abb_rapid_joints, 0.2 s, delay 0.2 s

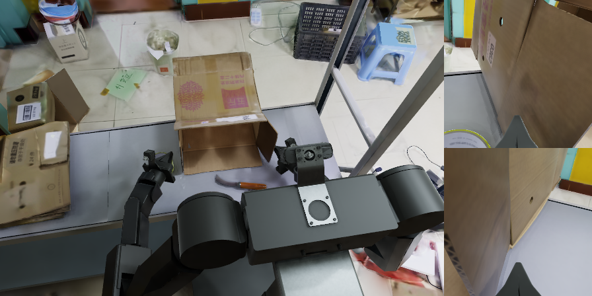R joints 4 17 28 -101 -13 -4 16, 398 -75 71, 85 42 -30, 44 -90 0, 0. L joints -11 -37 -1 94 48 -26 -8, 398 296 118, 85 -49 -18, -44 -86 24, 0. Camera -194 203 1113, 51 -7 -86, -15 -99 0
T_ROB_R: MoveAbsJ [4.2,16.9,28.3,-100.8,-12.8,-4.2,16.5], vmax, fine, tool0;
T_ROB_R: g_MoveTo 0.0;
T_ROB_L: MoveAbsJ [-10.5,-36.9,-1.3,93.5,48.1,-25.5,-7.9], vmax, fine, tool0;
T_ROB_L: g_MoveTo 0.0;

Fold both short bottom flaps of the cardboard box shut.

T_ROB_R: MoveAbsJ [4.8,12.4,30.8,-100.9,-7.9,-6.5,17.8], vmax, fine, tool0;
T_ROB_L: MoveAbsJ [-12.7,-29.8,-1.5,99.9,53.3,-16.4,-13.3], vmax, fine, tool0;
